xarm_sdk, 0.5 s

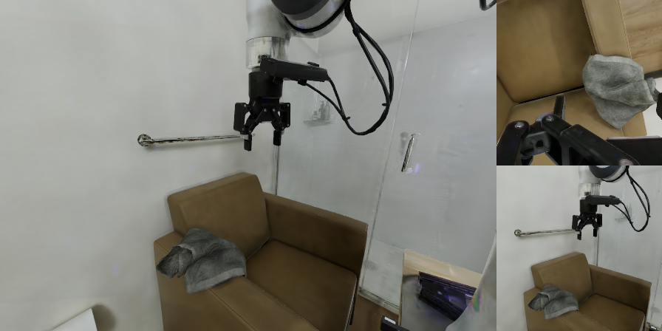R 451 107 351, 8 -11 -99, 25 96 -9, 88. Camera 195 455 399, 64 -74 -21, -75 -66 2
arm.set_servo_cartesian([451.1, 107.4, 350.7, -174.8, 6.2, 166.1])
arm.set_gripper_position(844)

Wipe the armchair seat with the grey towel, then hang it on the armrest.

arm.set_servo_cartesian([529.7, 122.3, 286.0, -177.3, 5.6, 140.7])
